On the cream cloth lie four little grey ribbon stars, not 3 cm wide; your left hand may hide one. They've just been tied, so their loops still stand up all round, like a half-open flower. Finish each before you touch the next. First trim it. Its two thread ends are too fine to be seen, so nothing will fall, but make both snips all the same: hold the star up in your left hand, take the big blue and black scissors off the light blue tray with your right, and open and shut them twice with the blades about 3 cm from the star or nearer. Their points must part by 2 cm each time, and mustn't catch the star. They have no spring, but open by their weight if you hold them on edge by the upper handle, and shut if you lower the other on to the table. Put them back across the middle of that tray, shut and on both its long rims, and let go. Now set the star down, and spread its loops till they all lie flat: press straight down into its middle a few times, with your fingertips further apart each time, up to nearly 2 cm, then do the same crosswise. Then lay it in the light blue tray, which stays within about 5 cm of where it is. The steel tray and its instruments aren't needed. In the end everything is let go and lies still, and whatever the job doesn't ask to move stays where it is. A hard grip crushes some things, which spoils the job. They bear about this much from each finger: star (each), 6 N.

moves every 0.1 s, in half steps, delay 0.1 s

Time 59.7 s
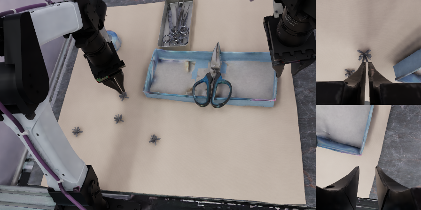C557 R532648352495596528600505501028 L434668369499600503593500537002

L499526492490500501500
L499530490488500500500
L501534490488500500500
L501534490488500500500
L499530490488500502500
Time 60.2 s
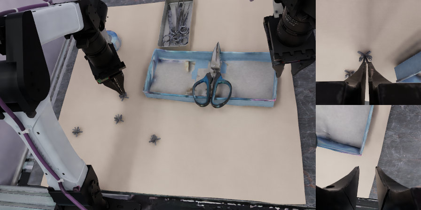C557 R532648352495596528600505501028 L434670368499600502593500537001

L499526492490500501500
L499524492492500501500
L499522494492500501500
L499520494492500501500
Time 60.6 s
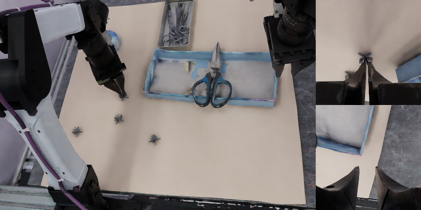C557 R532648352495596528600505501028 L434671368499600500593501537001

L499520494492500501500
L499518496494500501500
L500512498
L500506500
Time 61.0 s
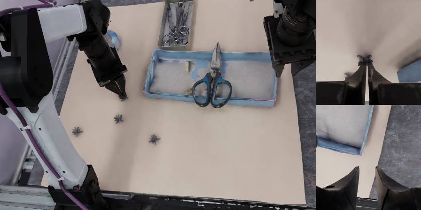C557 R532648352495596528600505501028 L434673367499600498593502537001

L500506500
L500506500
L501476510510500499500
L501446520520500499500
L501426524528500498500
L502408530536500497500
L501422526530500498500
L500448516520500499500
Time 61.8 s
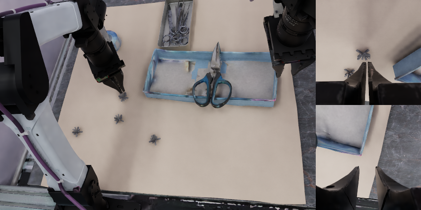C557 R532648352495596528600505501028 L434668369499600504593499537001

L500498500500500500507
L499530490488500502507
L498544486482500502506
L498548482480500503500
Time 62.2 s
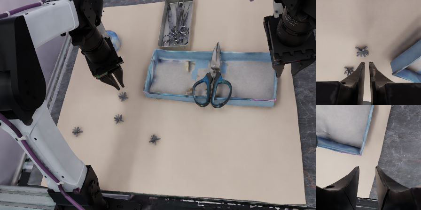C557 R532648352495596528600505501028 L434667369499600506593498537006

L498534486486500502500
L499518494492500501500
L500506498
L498504500
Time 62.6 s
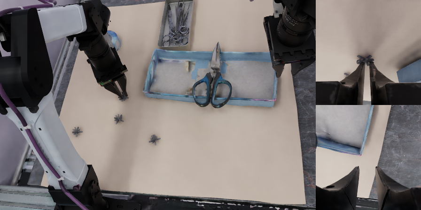C557 R532648352495596528600505501028 L434673367499600498593502537006

L498504500
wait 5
L500470512512500498500
L501438522524500499500
L501426526530500498500
L502414528534500498500
L500458512518500500512
L499510492496500501512
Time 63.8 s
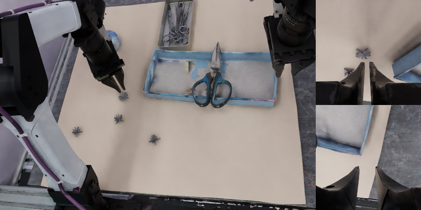C557 R532648352495596528600505501028 L434666369500600507593498537008

L498528486488500502509
L498524488490500501500
L499506494
L498490498
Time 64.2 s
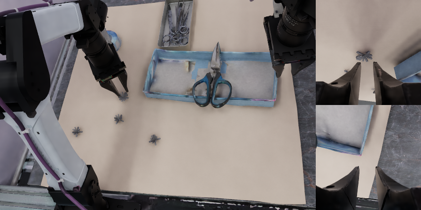C557 R532648352495596528600505501028 L434670368499600502593500537018

L498490500
L498490500
L500490500
L500490500
L498488502
L499488504
L499490504
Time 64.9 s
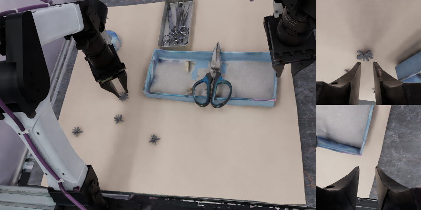C557 R532648352495596528600505501028 L434670367499600501593500537018

L501494504
L500498502
hold
hold
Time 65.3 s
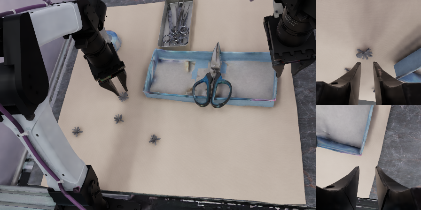C557 R532648352495596528600505501028 L434668368499600503593499537018

L498508500498500500500
L498516500494500501500
L499522496492500501500
L499526494490500501500
L499530494488500502500
L499532492488500502500
L499530494490500501500
L499526496492500501500
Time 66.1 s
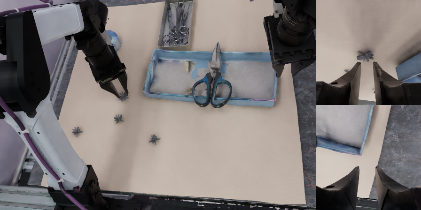C557 R532648352495596528600505501028 L434670367499600501593500537018

L500522498492500501500
L499522496492500501500
L499520496492500501500
L500518500
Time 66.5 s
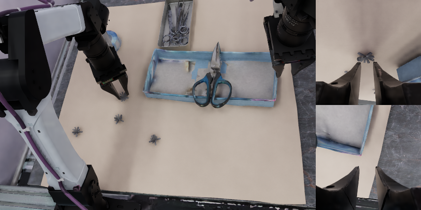C557 R532648352495596528600505501028 L434671367499600499593501537018

L500516500
L500516500
L500514502
L501508504
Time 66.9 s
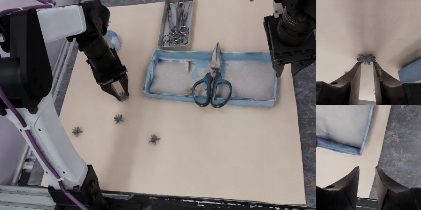C557 R532648352495596528600505501028 L434673366499600497593502537018

L500506502
L500506500
L500506500
L500506500
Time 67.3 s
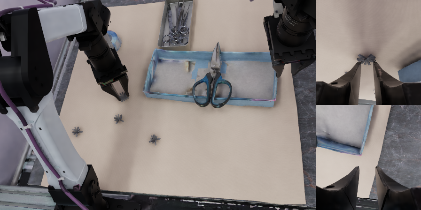C557 R532648352495596528600505501028 L434673366499600496593503537018

L500506500
L501478510512500498500
L501448520522500497500
L501430526530500498500
L502410530536500497500
L503422526532524500500
L504444516523548503500
L507476505511584509500
